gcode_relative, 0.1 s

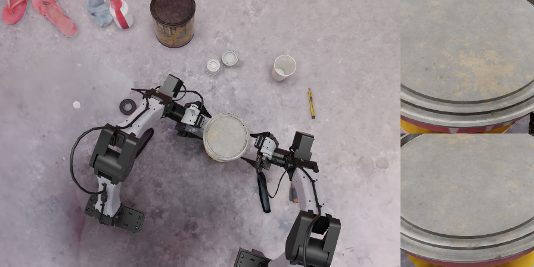R 378 -84 244, 3 89 -45, 100 -6 -5, 85. L 392 86 242, -7 -88 -46, -100 5 5, 84. Camera 235 35 1291, 12 5 -99, 34 -94 -1

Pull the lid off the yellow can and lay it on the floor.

T1 G91 G1 X0.4 Y0.4 Z0.1 A0.0 B0.0 C0.0 S82.8
T2 G91 G1 X0.0 Y0.0 Z0.0 A0.0 B0.0 C0.0 S83.4
